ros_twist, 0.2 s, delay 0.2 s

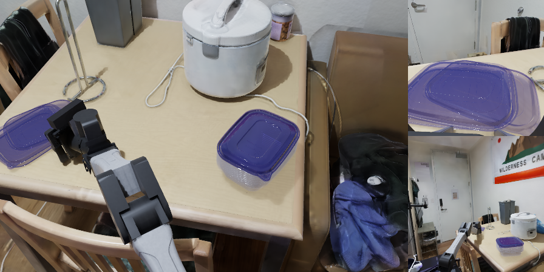R 493 528 9, 39 89 -22, 92 -40 1, 56. Camera -116 8 753, 68 14 -72, 20 -98 0

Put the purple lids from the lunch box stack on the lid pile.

twist: {linear: {x: -0.016, y: -0.026, z: 0.061}, angular: {x: -0.01, y: 0.01, z: 0.00}}
gripper: {position: 0.057}
